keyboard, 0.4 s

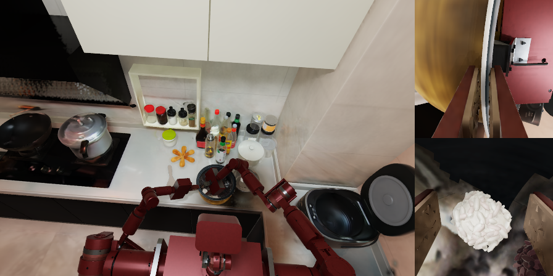R 22 1175 565, -53 83 -16, -33 -3 95, 47. L -28 1088 540, 85 42 32, 39 -91 15, 4. Camera 1224, 2 77 64, 100 -3 0

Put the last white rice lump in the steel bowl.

R> f4 x1 L> x4
